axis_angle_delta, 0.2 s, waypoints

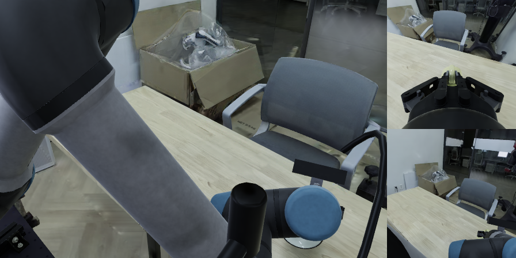R 605 -341 151, 72 27 -64, 35 -94 -1, 15. Camera 37 -528 689, 61 58 -54, 69 -73 0

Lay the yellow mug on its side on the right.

position: 0.0 0.0 -0.5; rotation: 0.15 -0.99 0.00 1.4; gripper: 0.0
